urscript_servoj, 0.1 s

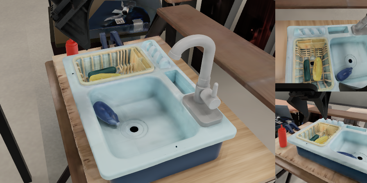R joints 8 77 69 -45 15 7, 324 5 175, 62 -18 -76, -13 -98 13, 74. Camera 240 -541 460, 28 72 -63, 93 -37 -1
servoj([0.1389, 1.3352, 1.2033, -0.7811, 0.2701, 0.1257])
rq_move(0)

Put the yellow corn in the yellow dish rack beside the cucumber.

halt
